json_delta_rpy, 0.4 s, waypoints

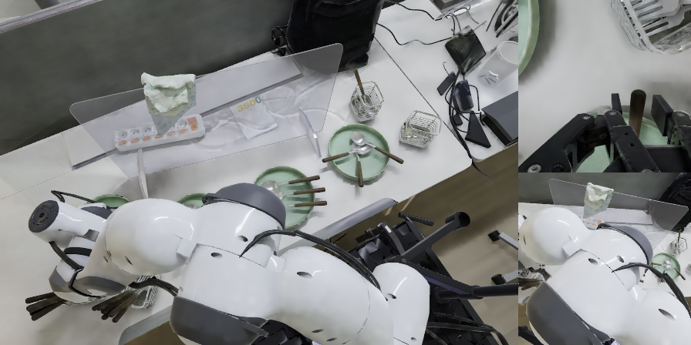R 441 459 73, -11 -5 -99, -40 92 0, 36. Camera 138 173 1039, 34 -17 -92, -45 -89 0

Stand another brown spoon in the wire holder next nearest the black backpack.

{"arm": {"position": {"x": 1.8, "y": 7.4, "z": -22.0}, "rotation": {"roll": 0.5, "pitch": -1.0, "yaw": -0.6}, "grip": 0.40}}
